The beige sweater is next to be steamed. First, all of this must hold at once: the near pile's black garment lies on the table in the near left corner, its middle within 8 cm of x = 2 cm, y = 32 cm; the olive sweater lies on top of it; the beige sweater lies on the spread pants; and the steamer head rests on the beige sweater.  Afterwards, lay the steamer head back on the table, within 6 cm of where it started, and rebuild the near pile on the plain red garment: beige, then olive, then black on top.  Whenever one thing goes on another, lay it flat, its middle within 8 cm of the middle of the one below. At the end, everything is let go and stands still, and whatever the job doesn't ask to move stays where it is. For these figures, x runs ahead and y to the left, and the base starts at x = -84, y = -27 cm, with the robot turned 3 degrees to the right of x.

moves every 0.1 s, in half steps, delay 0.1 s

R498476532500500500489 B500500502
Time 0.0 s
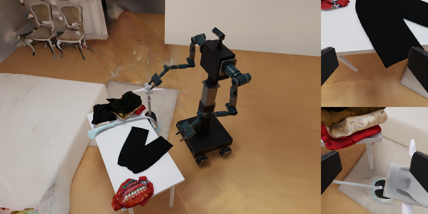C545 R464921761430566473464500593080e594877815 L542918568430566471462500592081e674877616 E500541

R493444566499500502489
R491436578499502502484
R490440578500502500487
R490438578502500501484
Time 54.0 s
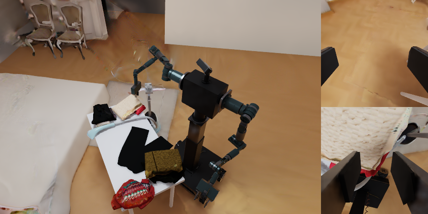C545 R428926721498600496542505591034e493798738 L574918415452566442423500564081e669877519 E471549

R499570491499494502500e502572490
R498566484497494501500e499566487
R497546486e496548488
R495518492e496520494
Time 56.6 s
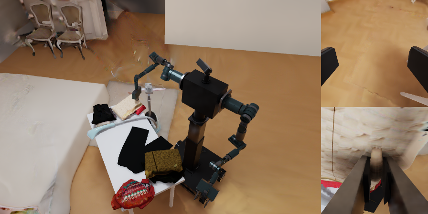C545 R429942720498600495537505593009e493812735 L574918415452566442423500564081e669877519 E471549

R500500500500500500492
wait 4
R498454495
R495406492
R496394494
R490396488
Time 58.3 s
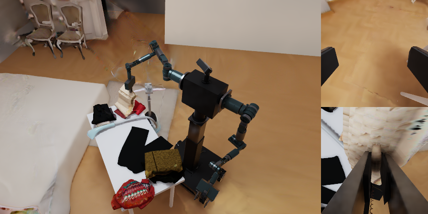C545 R416889699499600495538505593009e488784736 L574918415452566442423500564081e669877519 E471549

R463414445
R460414442
R459420435502502501492
R456426430502504501492
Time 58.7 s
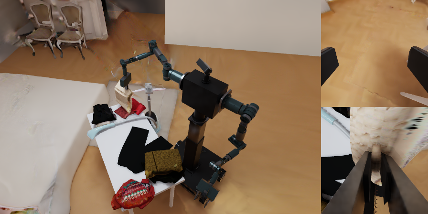C545 R408870688499600496538504592009e481783733 L574918415452566442423500564081e669877519 E471549

R454432425499506502492
R453436420497506501492
R453436420500506500492
R453434422500508500492
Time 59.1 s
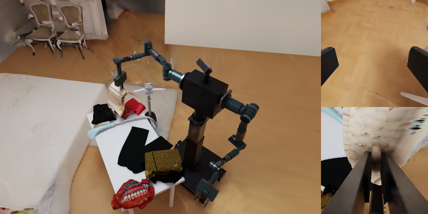C545 R398856672499600496543504590009e468783727 L574918415452566442423500564081e669877519 E471549

R473462453
R492492486
hold
hold
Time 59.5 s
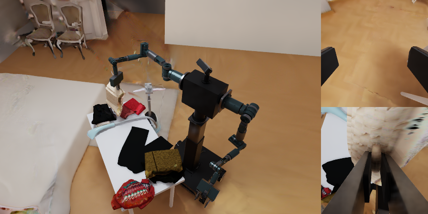C545 R393849662499600496544504590009e459784720 L575918415452566442423500563081e669877519 E471549

hold
R495500492e493500495
R479498470503504503492e474498479
R462496438506506507492e449496454
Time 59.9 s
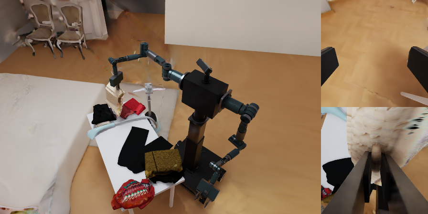C545 R392849662498600497545504589009e457784718 L575918415452566442423500564081e669877519 E471549

R449498403508508507492e427498429
R449504371506510507492e415504403
R455512337503512508492e412514383
R470526313502514507492e416528365
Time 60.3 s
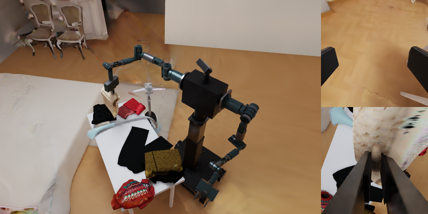C545 R382849640492600502553503584009e443784703 L574918415452566442423500564081e669877519 E471549

R495542299497514503492e428540353
R522554290494514500492e443550346
R544562294495516496492e462560346
R565566308494514493492e479564353
